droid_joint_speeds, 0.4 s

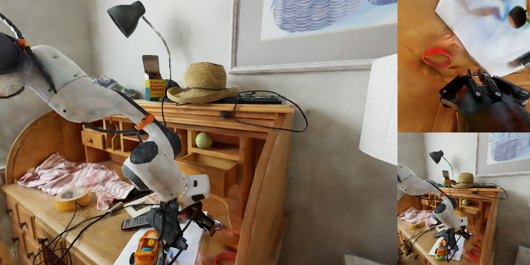R joints -6 51 -21 -94 88 164 -85, 674 -352 41, 54 -14 -83, 23 97 -2, 28. Camera 236 -662 454, 77 61 -20, 62 -78 0

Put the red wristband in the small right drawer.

[-0.08, 0.05, -0.15, 0.01, -0.20, -0.15, 0.18, 0.69]
